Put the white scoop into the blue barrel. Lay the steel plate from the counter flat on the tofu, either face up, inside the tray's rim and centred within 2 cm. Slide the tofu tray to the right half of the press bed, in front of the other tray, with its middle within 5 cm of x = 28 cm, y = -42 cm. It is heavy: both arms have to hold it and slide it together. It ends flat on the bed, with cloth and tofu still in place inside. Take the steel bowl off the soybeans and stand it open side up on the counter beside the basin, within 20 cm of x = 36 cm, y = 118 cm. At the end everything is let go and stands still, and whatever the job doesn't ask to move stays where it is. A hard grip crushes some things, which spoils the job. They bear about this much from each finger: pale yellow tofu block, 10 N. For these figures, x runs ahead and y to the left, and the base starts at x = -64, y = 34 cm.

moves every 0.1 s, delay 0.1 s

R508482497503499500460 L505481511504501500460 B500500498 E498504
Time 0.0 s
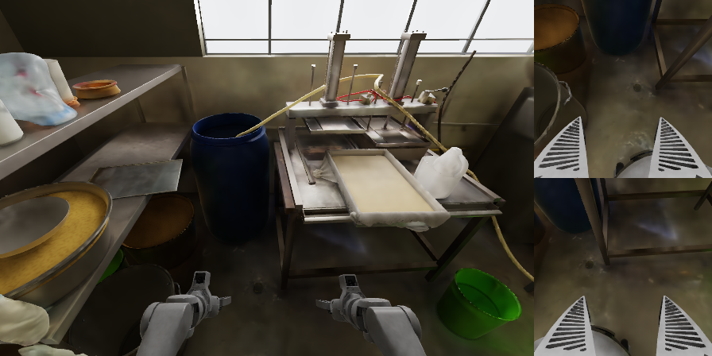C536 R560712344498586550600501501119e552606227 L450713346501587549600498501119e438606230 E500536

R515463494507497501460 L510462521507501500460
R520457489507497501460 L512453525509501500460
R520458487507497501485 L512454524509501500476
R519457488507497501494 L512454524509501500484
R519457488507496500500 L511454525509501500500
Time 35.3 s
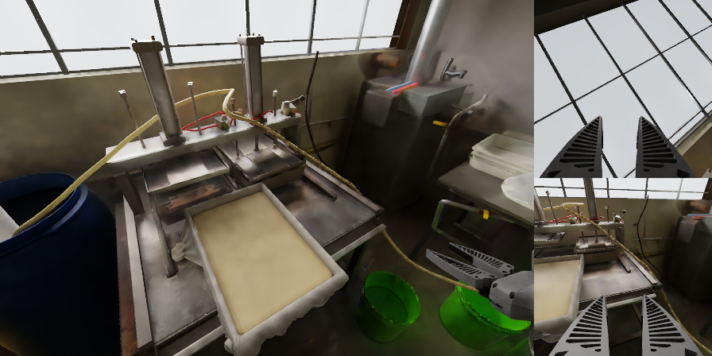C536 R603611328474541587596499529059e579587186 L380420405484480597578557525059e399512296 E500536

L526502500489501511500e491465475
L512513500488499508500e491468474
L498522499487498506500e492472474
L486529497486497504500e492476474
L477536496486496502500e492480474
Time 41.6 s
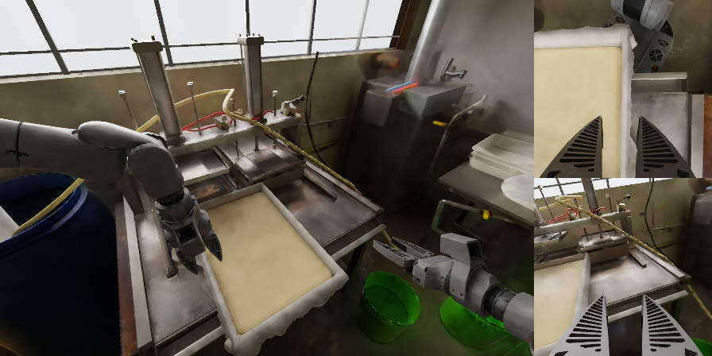C536 R581632351466542584594515531059e572602208 L458635334513599501414511450059e392505286 E500536

R428517562497492500500e486517562
R427509559497491497500e487512562
R430502555498491495500e488508560
R436497549499492493500e489503556
R445494542499493491500e490500550
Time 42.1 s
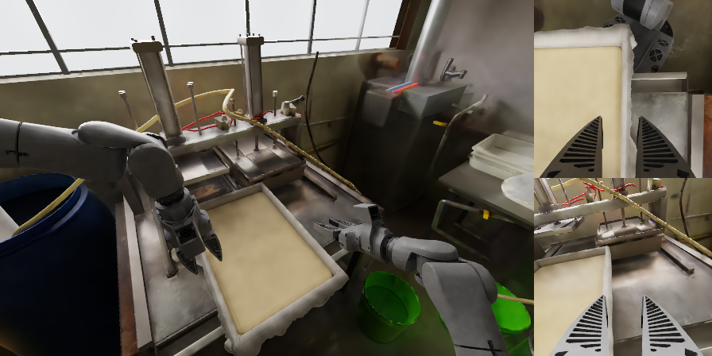C536 R543641378455549575589514544059e565609235 L458635334513599501414511450059e392505286 E500536

R456491535500494490500e492497544
R467490529501495490500e494496536
R479492521501497492500e496496526
R489494513501498495500e498497516
R497497506e499499506
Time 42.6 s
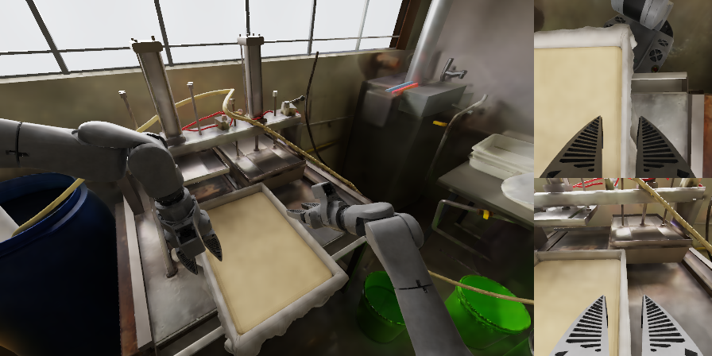C536 R524638391456556571585501552059e561608253 L458635334513599501414511450059e392505286 E500536

hold
hold
R499502499
R499502499
hold
hold
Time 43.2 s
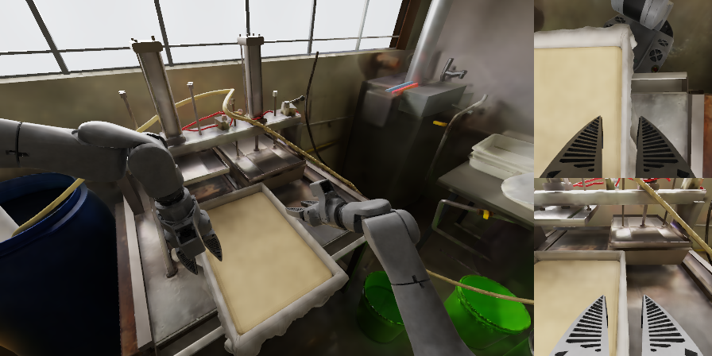C536 R523638392457556571585499553059e561607254 L458635334513599501414511450059e393505286 E500536

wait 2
R499505500500500500495 L500506500500500500495
R499509500500501500495 L500512500500500500495
R500511500500501500495 L500516499500500501495
R500512499 L499517499
R500511500 L499517499
R500511500 L499516499
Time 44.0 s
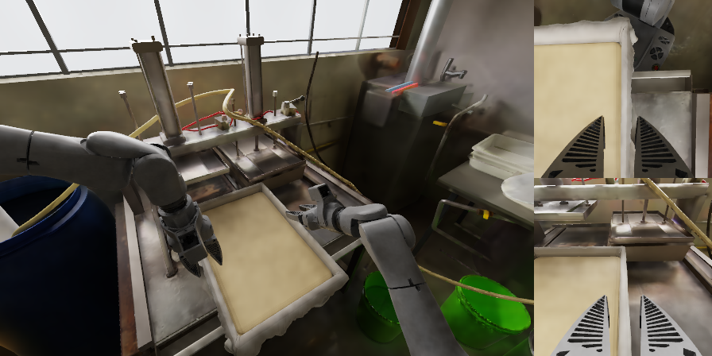C536 R523642391457557571585500552053e560608253 L458641335512599502414512450052e394507288 E500536

R501510500 L499515499
R501508500 L499511499
R501507501501500501495 L500510499499500500495
R501507501501501501495 L500511499500500500495
R502507501500501500495 L500511498
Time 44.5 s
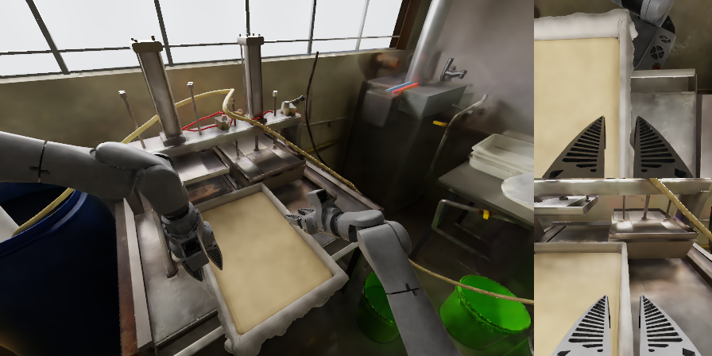C536 R522647391457556571585500552050e559608252 L458646335512599502414511450048e395509291 E500536

R502506500 L500510498
R502504501 L500509499
R502504502 L499508499
R502505501 L499508499
R501504500 L499507499
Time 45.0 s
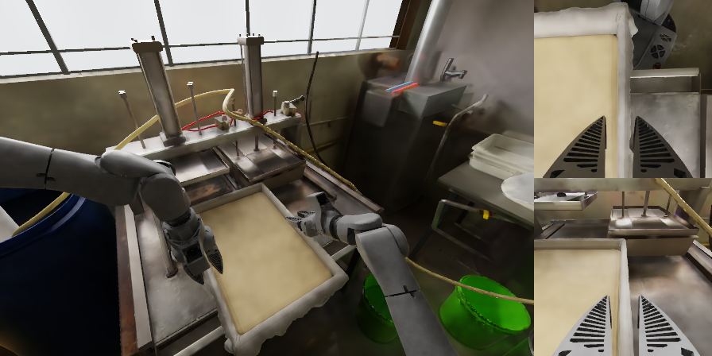C536 R523650391457557570585500552046e559608251 L458650334513599502414512450047e396510292 E500536

R501503500 L499507499
R501503501 L500506500
R501503501 L500506500
R501502501 L500505500
R501502501 L499504500
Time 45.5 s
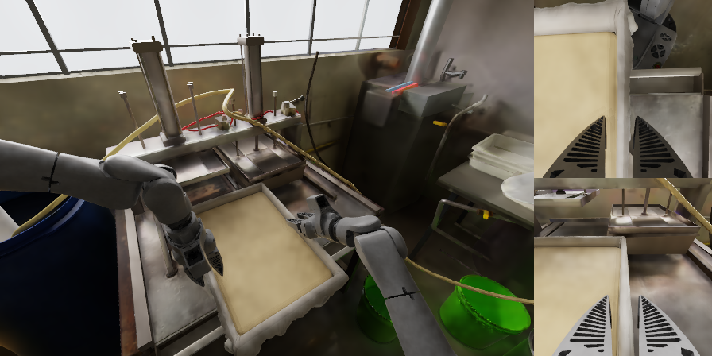C536 R523652391457557570585500552046e559608251 L458653334512599501414512450047e396512293 E500536

R502501501 L499504500
R502501500 L500504500
R502501500 L500504499
R502502501 L499504500
R502502501 L499504500
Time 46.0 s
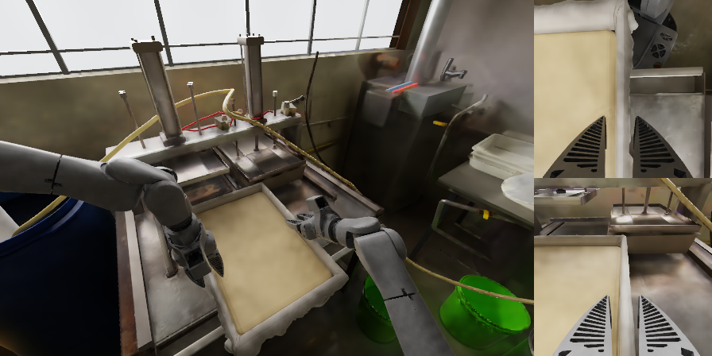C536 R522653391457557570585500552046e559608250 L458654334512599502414512450047e397512294 E500536

R502501501 L500504499
R502501501 L500504499
R502501501 L499504500
R502501501 L499504500
R502501501 L500504499
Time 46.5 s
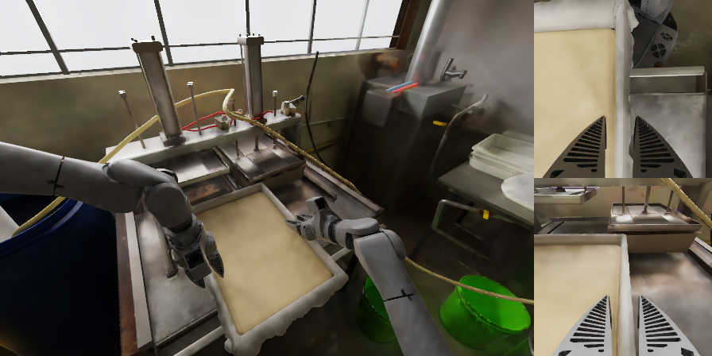C536 R522654391457557570585500552046e559608250 L458655335512599502414512450047e397513294 E500536

R502501501 L500503499
R502500501501501501495 L499502500499499500495
R502500501501501501495 L499502500499499500495
R502500501501500500495 L501501498500500500495
R503499501500500500495 L501501498500500500495
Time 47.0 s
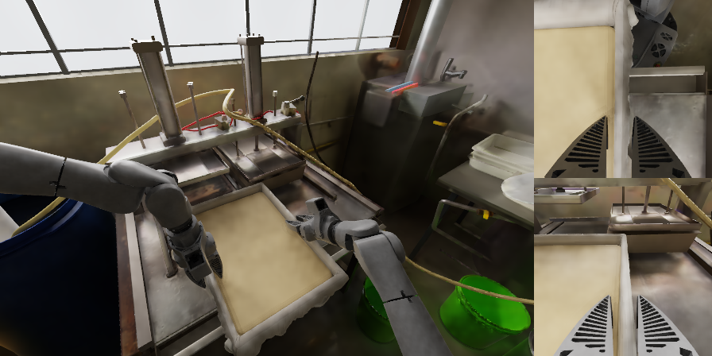C536 R522654391457556571585500552041e559608250 L458656335512599501414511450041e397513295 E500536

R502499501500500500495 L500500500500500500495
R501499501500500500495 L499500501500500500495
R500499501500500500495 L500500500500500500495
R500499501500500500495 L501500500500500500495
R500500500500500500495 L500500500500500500495
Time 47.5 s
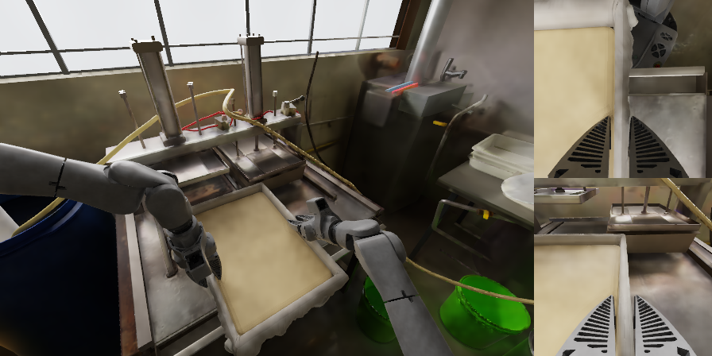C536 R523654391457556571585500552031e559608250 L458656334512599501414511450031e397513295 E500536

R500500500500500500495 L500500500500500500495
R500500500500500500495 L500500500500500500495
R500500500500500500495 L500500500500500500495
R500500500500500500495 L500500500500500500495
R500500500500500500495 L500500500500500500495
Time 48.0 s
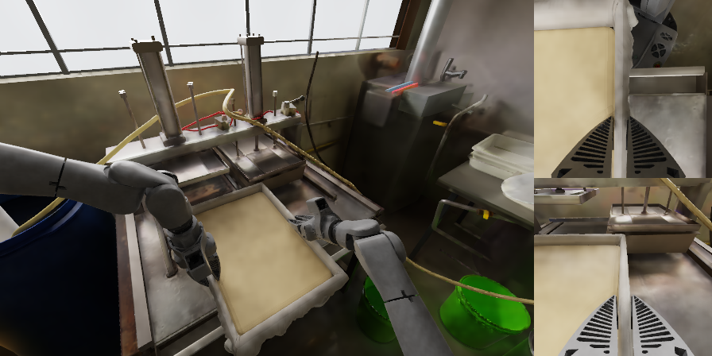C536 R523654392457556571585500552022e559608250 L458656334512599501414511450021e397513295 E500536

R500500500500500500495 L500500500500500500495
R500500500500500500495 L500500500500500500495
R500500500500500500495 L500500500500500500495
R500500500500500500495 L500500500500500500508
R500500500500500500508
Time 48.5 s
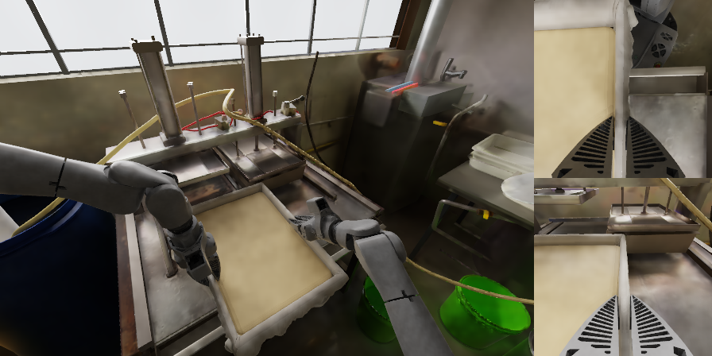C536 R523654392457556571586500552019e559608250 L458656334512599501414511450020e397513295 E500536

hold
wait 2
R502500500 L501500500
R503500500 L502500499
R505500500 L503499499
R505500501 L504499499
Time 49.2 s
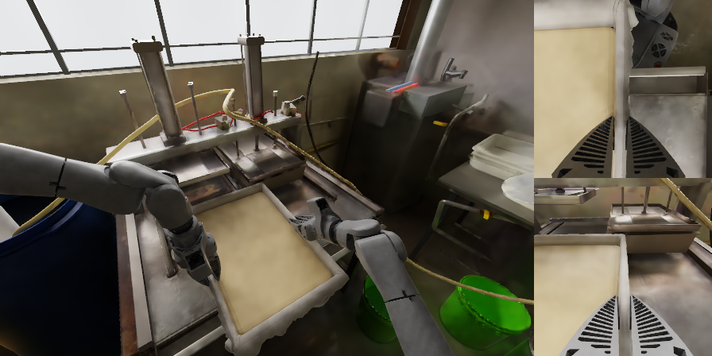C536 R523654392457556571585500552019e559608250 L458656335512599502414511450020e397513295 E500536

R506500501 L504499499
R506500501 L505499499
R507500502 L505499499
R508499502 L505498499
R508499502 L506498499
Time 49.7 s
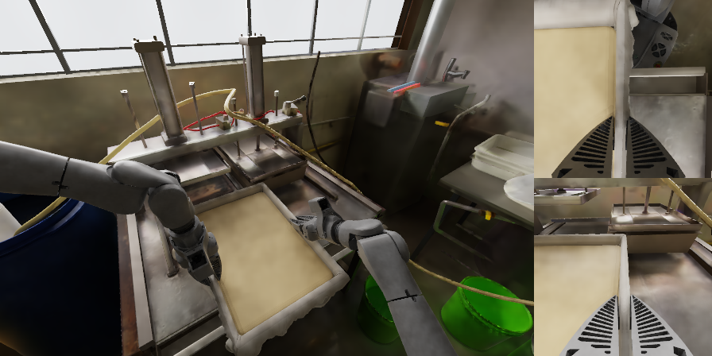C536 R524654391456556570585501553019e560608250 L459656335512599502414511450020e398513295 E500536

R509499503 L506498499
R510499503 L507498499
R511499504 L507498499
R511499504 L508497499
R512499504 L508497499
